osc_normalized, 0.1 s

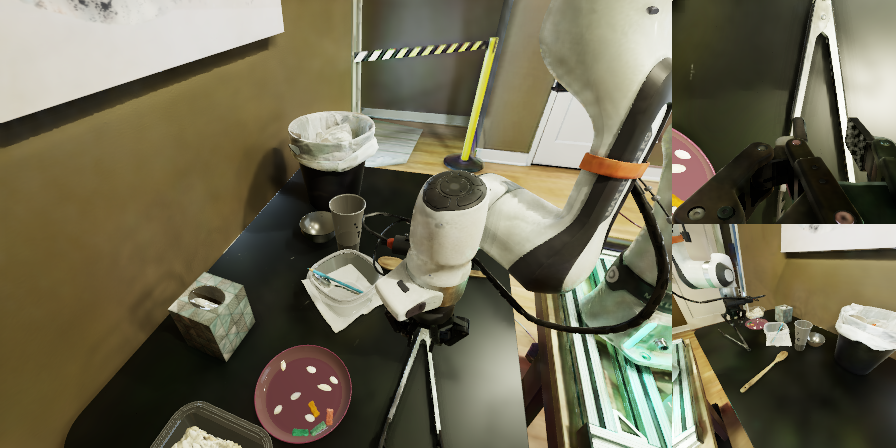R 351 189 109, 1 -8 -100, -100 -6 0, 36. Camera 344 561 650, 33 -73 -60, -92 -39 -4

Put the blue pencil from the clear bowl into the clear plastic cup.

[0.124, -0.047, 0.064, -0.013, 0.009, -0.156, 0.20]
